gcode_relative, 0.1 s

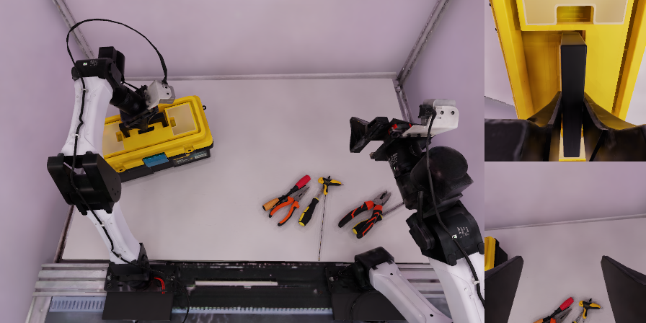R 233 -256 426, 99 11 -1, 11 -97 -21, 89. L 390 303 218, 21 -35 -91, -95 -30 -10, 19. Camera -172 -7 975, 50 3 -87, 1 -100 -3

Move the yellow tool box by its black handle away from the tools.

T2 G91 G1 X0.5 Y2.2 Z-4.7 A-0.2 B0.4 C-0.4 S0.0
